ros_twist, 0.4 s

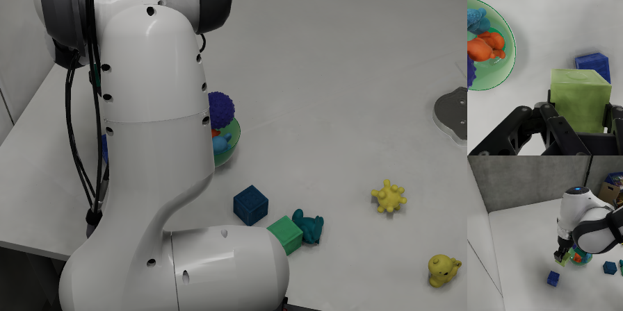R 561 290 175, 3 -1 -100, -42 91 -2, 48. Camera -326 -140 1115, 63 14 -76, 22 -98 0

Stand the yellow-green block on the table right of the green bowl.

twist: {linear: {x: 0.026, y: -0.133, z: 0.047}, angular: {x: 0.00, y: 0.01, z: -0.40}}
gripper: {position: 0.008}
